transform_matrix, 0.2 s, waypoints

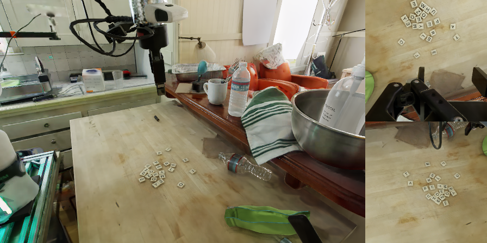R 471 -95 312, 11 7 -99, 23 97 10, 67. Camera 307 -601 478, 38 80 -46, 91 -42 1
matrix: -0.967 0.226 0.113 0.471 0.235 0.969 0.072 -0.095 -0.093 0.097 -0.991 0.312; gripper: 0.067

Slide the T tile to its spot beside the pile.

matrix: -0.954 0.278 0.114 0.486 0.286 0.956 0.066 -0.070 -0.091 0.095 -0.991 0.279; gripper: 0.033
